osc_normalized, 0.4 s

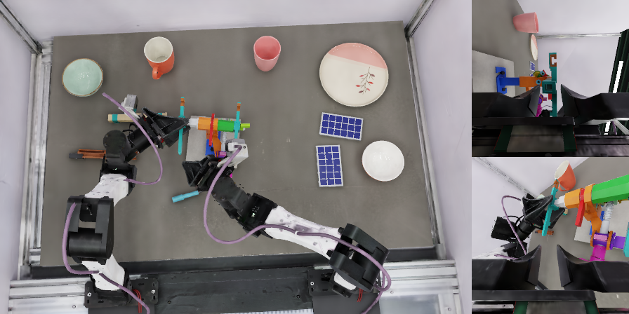R 307 86 198, 82 48 -30, 15 -70 -70, 33. L 421 108 181, 59 -80 -4, 1 -4 100, 46. Camera -14 -11 1441, 26 -1 -97, -5 -100 0

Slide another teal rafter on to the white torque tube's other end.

[0.000, 0.000, 0.000, 0.000, 0.000, 0.000, 0.23, 0.012, 0.043, -0.001, 0.001, -0.010, 0.006, -0.09]
